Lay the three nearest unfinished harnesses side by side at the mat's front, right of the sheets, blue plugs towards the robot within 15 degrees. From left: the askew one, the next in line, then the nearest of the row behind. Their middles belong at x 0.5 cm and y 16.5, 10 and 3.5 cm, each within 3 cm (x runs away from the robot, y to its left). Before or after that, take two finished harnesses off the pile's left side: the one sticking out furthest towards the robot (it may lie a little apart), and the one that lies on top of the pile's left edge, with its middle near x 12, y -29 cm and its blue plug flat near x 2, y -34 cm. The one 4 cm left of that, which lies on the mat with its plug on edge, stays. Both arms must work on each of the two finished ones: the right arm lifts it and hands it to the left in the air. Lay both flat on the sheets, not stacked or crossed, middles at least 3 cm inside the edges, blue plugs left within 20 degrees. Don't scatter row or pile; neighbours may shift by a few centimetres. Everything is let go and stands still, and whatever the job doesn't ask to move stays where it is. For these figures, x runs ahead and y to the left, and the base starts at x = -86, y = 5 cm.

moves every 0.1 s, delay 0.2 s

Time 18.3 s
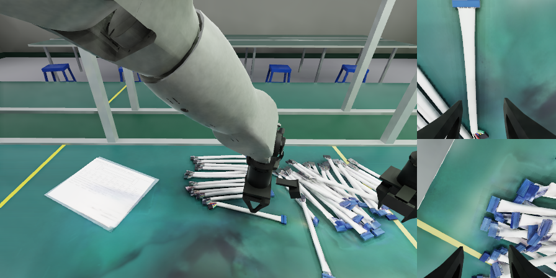C533 R610605329500600500442500581044e633476252 L533619346499600501472501404041e470490298 E500533

B505498500
hold
hold
hold
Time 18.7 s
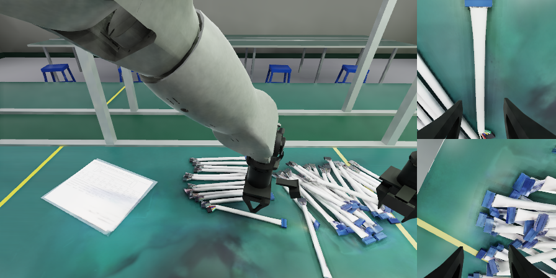C533 R610604328500600500442500582044e633476252 L533619346499600501471501404041e470490299 E500533

L501502501
L501505502
L502507502
L503509502499501499500
L503508501
L502507501
L502507502
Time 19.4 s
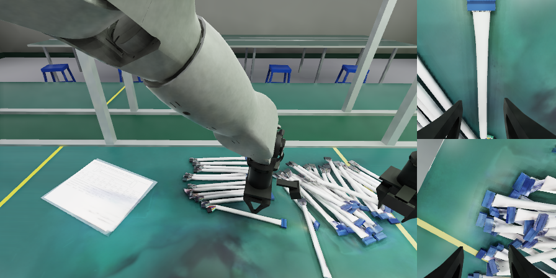C533 R610606332500600500442500582044e633478256 L534623350500600500471500404041e470494303 E500533

L502506502
L501508501
L501509501
L501508501
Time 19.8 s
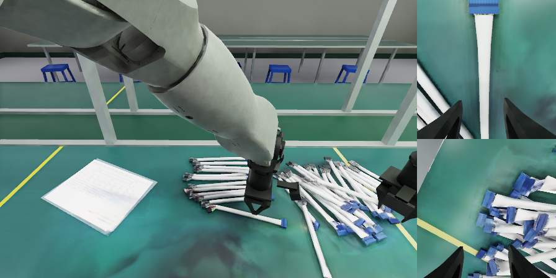C533 R610606332500600500442500582044e633478256 L534625351500600500471500404041e471495304 E500533

L501508500
L500508499
L500507500
L500508500
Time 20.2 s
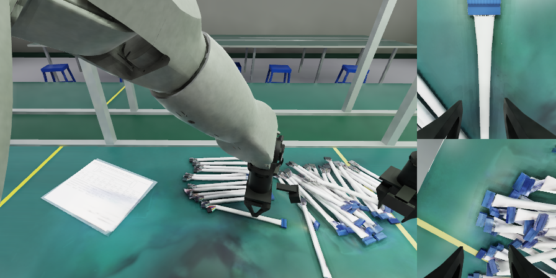C533 R610606332500600500442500582044e633478256 L535628351500600500471500404041e471497306 E500533

L500509500
L500508500
L500508500
L501508500
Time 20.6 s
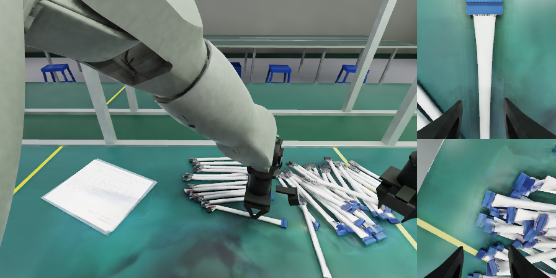C533 R610606332500600500442500582044e633478256 L534631351500600500471500404041e472499306 E500533

L500507500
L500507499
L500507500
L500507500
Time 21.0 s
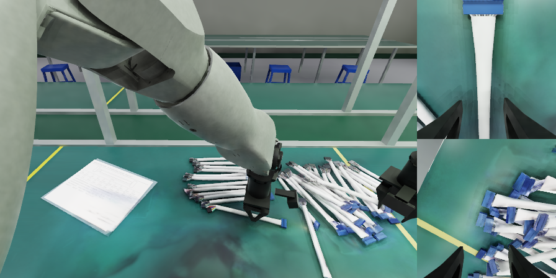C533 R610606332500600500442500582044e633478256 L535633351500600500471500404041e472501307 E500533

L500508500
L500508500
L501508500
L501508500
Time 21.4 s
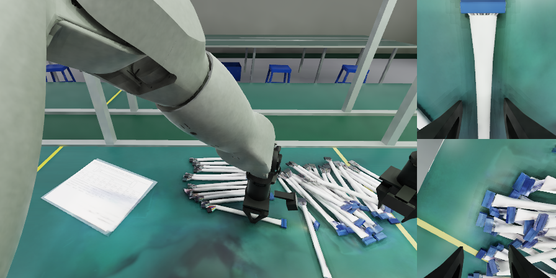C533 R610606332500600500442500582044e633478256 L535635351500600500471500404041e472502308 E500533

L500500500
hold
hold
hold
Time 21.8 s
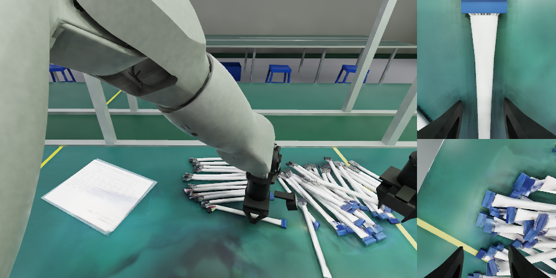C533 R610606332500600500442500582044e633478256 L535635351500600499471499404041e472502308 E500533

L500501501500500500460
L500501501500500500460
L500501501500500500475
L500501500500500500489
L500501499500500500489
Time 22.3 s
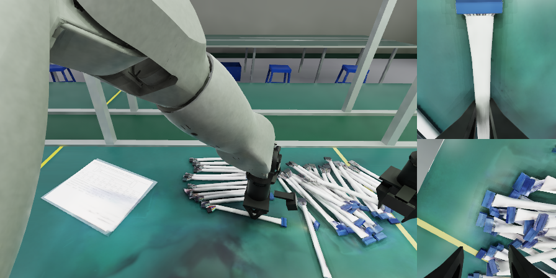C533 R610606332500600500442500582044e633478256 L535635351500600499471499404012e473502308 E500533

L500501499500500500489
L504500498
L507499495
L510497490
L513495488
L509485483499502500490
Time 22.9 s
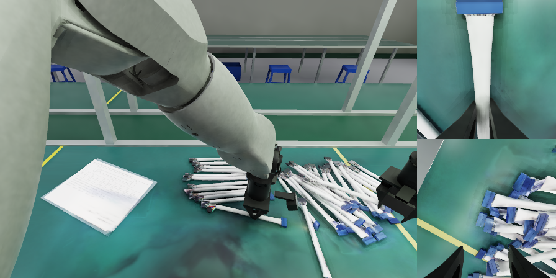C533 R610606332500600500442500582044e633478256 L536635350500600501471501404012e473501307 E500533

L502477483499503500490
L497471487499503500490
L497470490500503500490
L497481496
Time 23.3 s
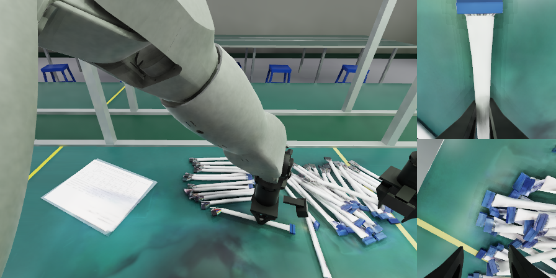C533 R610606332500600500442500582044e633478256 L538629343499600499467499406012e474497305 E500533

L498491498e492496498
L499498499e494501502
L499501497
L499500497
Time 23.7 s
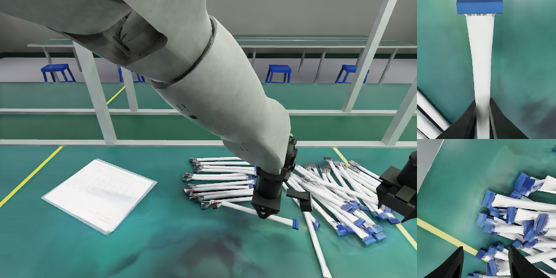C533 R610606332500600500442500582044e633478256 L538624343500600501465501406012e472492302 E500533

L499499498
hold
hold
hold
